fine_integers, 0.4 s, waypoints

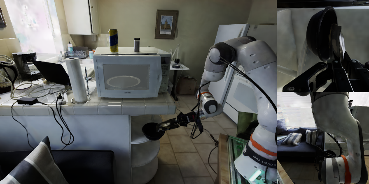R 441 -209 131, 80 43 -43, 37 22 90, 11. Camera 269 659 767, 45 -79 -42, -86 -51 2
44134,-20899,13072,11436,19557,12211,1135

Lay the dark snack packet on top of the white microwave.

34577,-24775,29089,14501,22030,8512,0
